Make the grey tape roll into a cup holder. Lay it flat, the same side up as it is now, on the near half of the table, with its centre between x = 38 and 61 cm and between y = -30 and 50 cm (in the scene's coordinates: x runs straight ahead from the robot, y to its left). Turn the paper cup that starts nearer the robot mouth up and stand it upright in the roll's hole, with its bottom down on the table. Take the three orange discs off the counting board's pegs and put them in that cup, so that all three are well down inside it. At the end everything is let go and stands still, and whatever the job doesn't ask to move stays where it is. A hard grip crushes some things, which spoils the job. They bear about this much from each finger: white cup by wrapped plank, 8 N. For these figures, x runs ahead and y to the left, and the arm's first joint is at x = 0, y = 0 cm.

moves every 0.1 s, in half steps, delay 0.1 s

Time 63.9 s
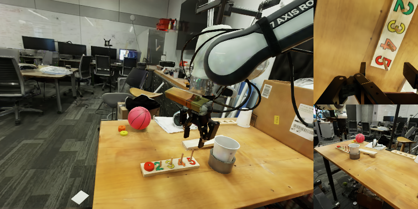C518 R536568363501600501442500582057e613457283

R417522496
R414524495
R410526496
R404526495
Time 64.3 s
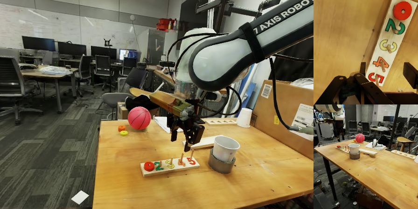C518 R524571361501600501442499581057e608460288

R417524496
R424522496497502502500
R433518500
R441514500
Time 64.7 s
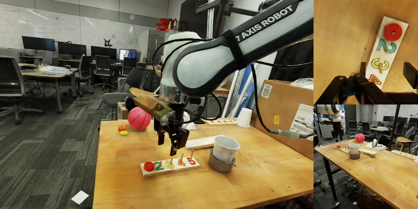C518 R514575359500600502442499582057e604463292

R447512498
R454510498
R461508499
R467506500
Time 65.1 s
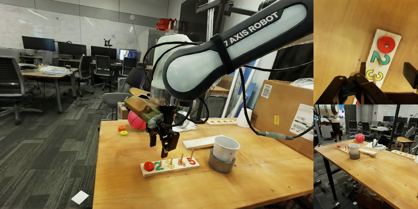C518 R508576358500600502442498582057e601466294

R471506499
R471506499
R473506498
R477504498
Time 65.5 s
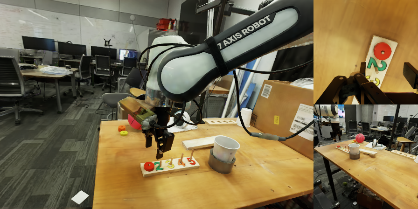C518 R505577358499600502443498582057e599467296

R486502500
R491500501
R494500502
R496500500
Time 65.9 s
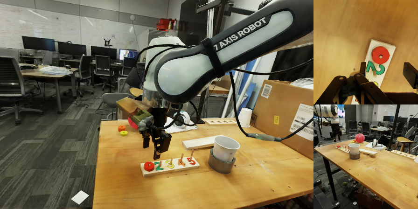C518 R503578358499600502442498582057e598468296

R496500500
R496500500
R494500499
R496500498
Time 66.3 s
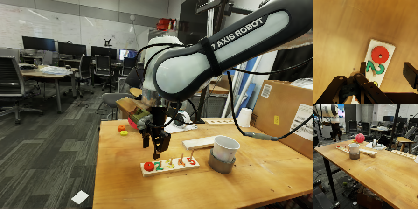C518 R503578358500600501443500582057e597469297

hold
hold
hold
hold
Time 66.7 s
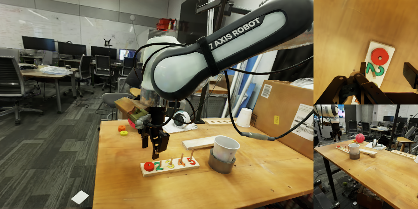C518 R502578358500600500443500582057e597469298

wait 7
R502512499
R502524499
R503542501
R502552499
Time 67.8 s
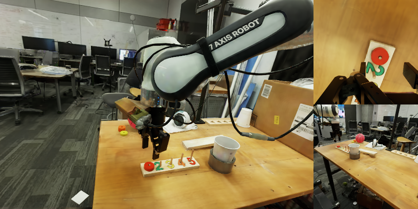C518 R503579358501600500443501582057e597470298

R499554503
R496542505
R496536505
R497530507
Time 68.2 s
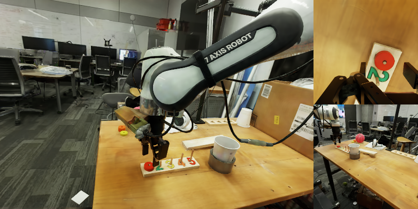C518 R503585357502600498442503582057e596472300

R497528507
R497528507
R497528507
R497530507
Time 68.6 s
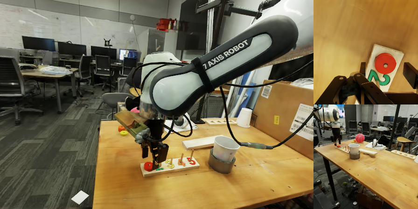C518 R503588357502600498443503582057e595473301

R497526507
R497522507
R496516505
R496512505
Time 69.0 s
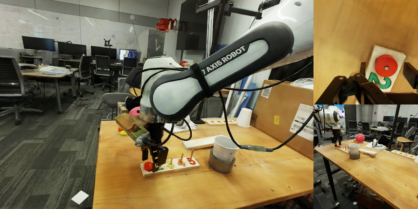C518 R504590357502600498443503582057e595473302

R496508505
R496508505
R498508504
R500504500
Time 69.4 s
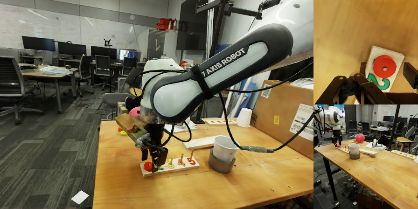C518 R503591358500600499443501582057e595474302

R499502498
hold
R502496499
R503496501
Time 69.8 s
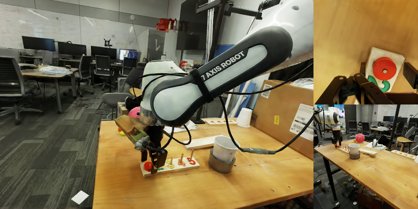C518 R503592358500600500443500582057e594474302

R503496501
R503496501
R502496499
R502496499
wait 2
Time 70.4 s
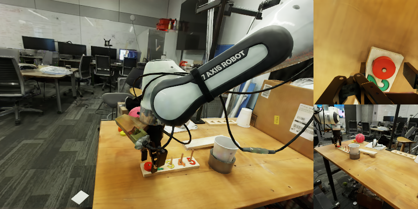C518 R503591358500600500443500582057e594473302

hold
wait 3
R500500500499502498460
R500500500499502498460
R500500500499502498460
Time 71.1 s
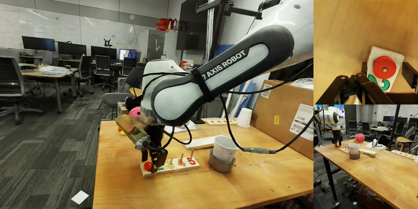C518 R503592358500600500443500582044e594473301

R500500500499500498460
R500500500499500498465
R500500500499500498465
R500500500499500498465
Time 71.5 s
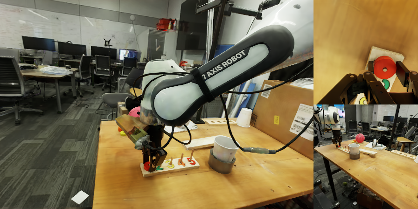C518 R503592358500600500443500582035e594473301

hold
hold
hold
hold
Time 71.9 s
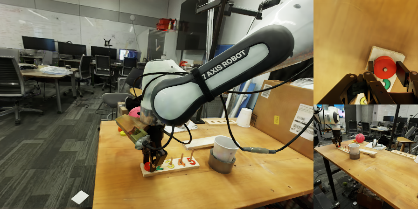C518 R503591358501600500443500582035e594473301

R499488498
R502478496
R504458495
R506440494
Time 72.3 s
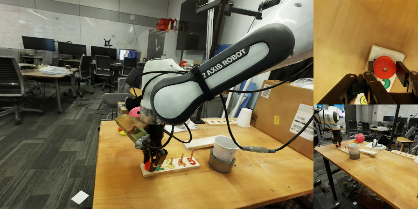C518 R504590358501600500443501582035e595472300

R516426495
R524418497
R560412505
R594412514
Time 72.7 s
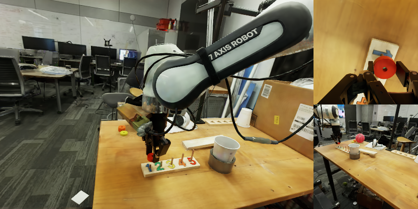C518 R506579359502600501444500583035e599468296

R612426516498496504490
R616442511
R612456505
R582474495
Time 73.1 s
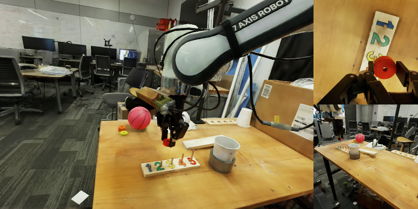C518 R521568364501600501444500583035e606462290

R579480495
R584482499
R596480503
R579484502
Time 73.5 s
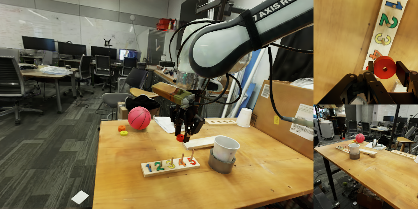C518 R531564365501600500444501583035e611458285

R582484502
R587484502
R596482505
R579486502
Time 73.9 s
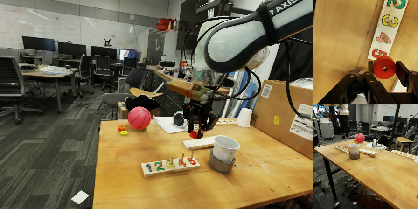C518 R545561368501600500444501583035e615456280

R582488502
R585492503
R590496504
R578498503
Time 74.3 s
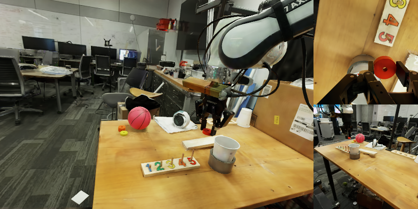C518 R554559370501600500444501583035e618454276

R569504501
R558510499
R553514497
R547514499
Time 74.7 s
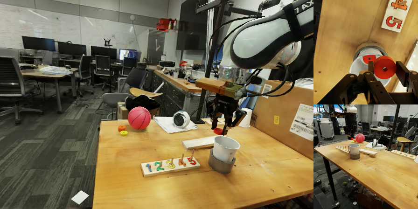C518 R564559371502600499444502583035e620453274

R539512501
R533512503
R525510503503498505490
R524510504503498505490
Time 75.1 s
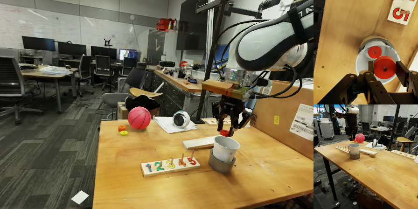C518 R568560371502600498444503583035e621453273

R524510504503496505490
R525510506503496505490
R519510504503496505490
R512510504503498505490
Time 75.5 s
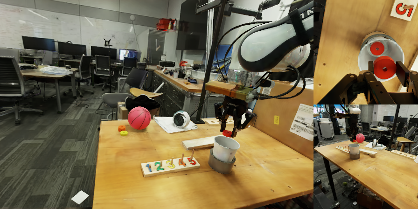C518 R571560372503600498444503583035e621453273

R507508503504498507490
R504508502504498507490
R506508501505496504490
R507506503505496504490
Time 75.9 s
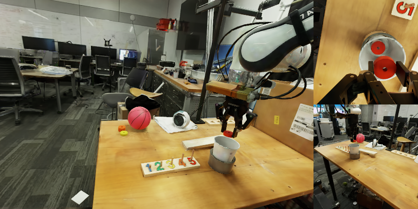C518 R571561372502600498444503583035e622453273

R506506501505498504490
hold
hold
hold
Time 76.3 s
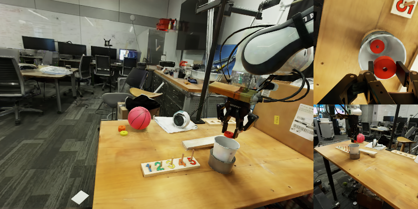C518 R573561372500600500444500583035e622453272

R496498500
R497500502
R498500501
hold
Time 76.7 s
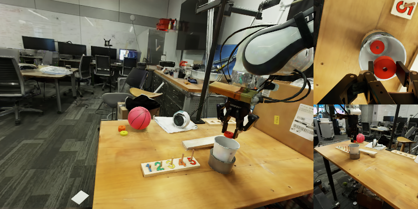C518 R572561372500600500443500582035e622453271

hold
R499512503
R499522503
R499538503
R497552502
R498558504
R498556504
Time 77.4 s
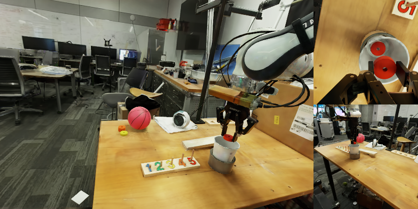C518 R572566371499600500443499582035e622453273

R499550506
R499534506
R499528506
R499524506
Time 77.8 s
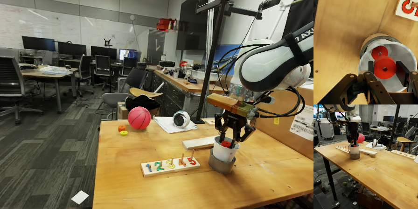C518 R572572371499600500443500582035e621454275

R500526507
R500528507
R500528507
R502526506
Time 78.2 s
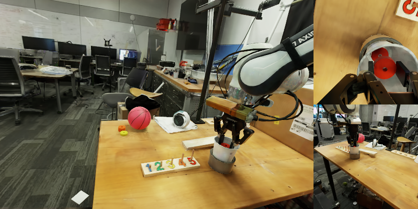C518 R572574371498600500443499582035e621454277

R502520506
R502514506
R502510506
R502508506
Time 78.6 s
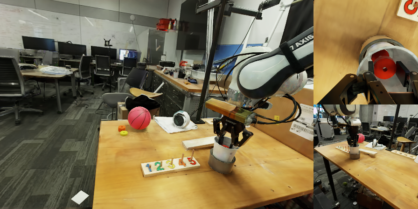C518 R572576372498600499443500582035e621454278

R502508506
R500506504
R498504504
R498500504
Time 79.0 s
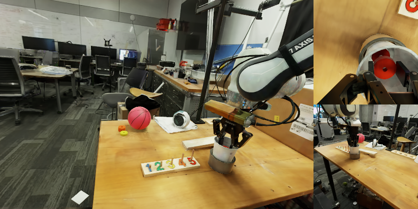C518 R572577372500600500443500582035e620454278

R498498504
R498496504
R498496504
hold
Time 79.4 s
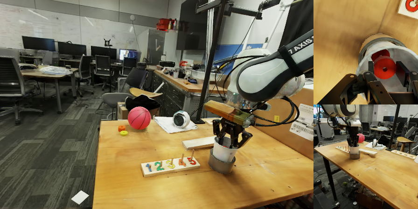C518 R572577372500600500443500582035e620454279

hold
hold
hold
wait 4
R501500497499500498514
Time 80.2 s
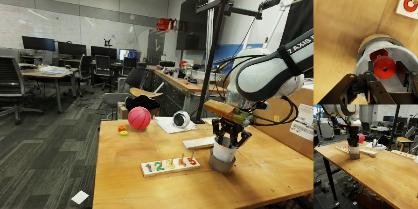C518 R572577373500600500443500583035e620455279

R501500497499500498507
R501500497499500498507
hold
hold
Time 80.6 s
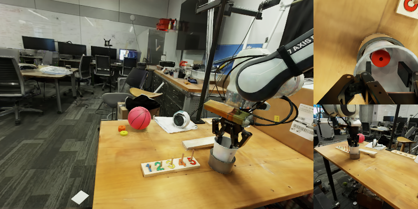C518 R572577373500600500443500582042e620455279

hold
hold
hold
hold
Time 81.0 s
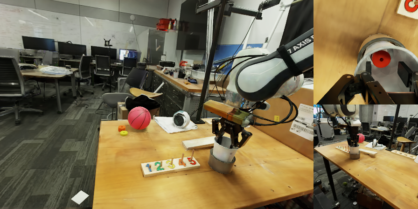C518 R572577372501600500443500582042e620455279

hold
R500476500
R500454500
R500416500
R502388499
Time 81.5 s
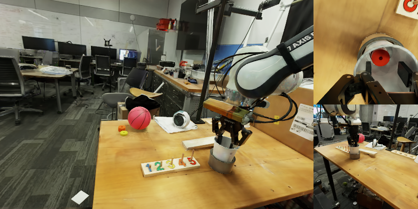C518 R572573373502600499444502583042e621454277

R501368494
R499360491
R498400489499498506500
R497442488500498507500
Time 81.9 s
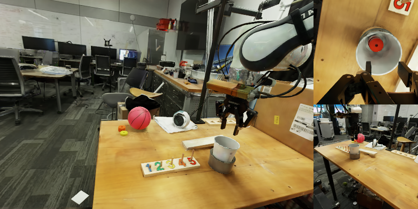C518 R572554374503600501444501583042e622453272

R497480488497496507500
R498500489497496507500
R496504490497496507500
R496504490497496507500
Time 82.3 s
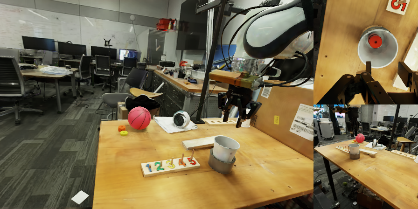C518 R572551373503600501444501583042e622452269

R497504492499496506500
R500504493
R501502494
hold
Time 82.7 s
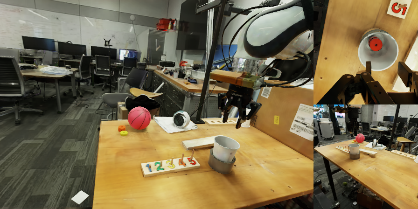C518 R572552372500600499443501582042e623452269

hold
hold
hold
hold
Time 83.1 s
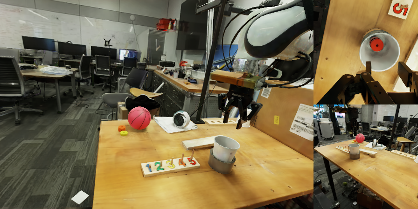C518 R572552372500600499443501582042e623452269

hold
R498502504
hold
hold
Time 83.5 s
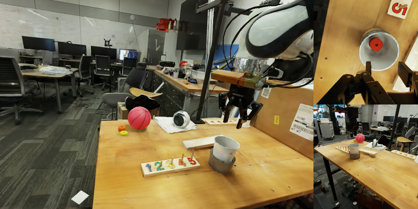C518 R572552372500600500443500582042e623452268

hold
hold
hold
hold
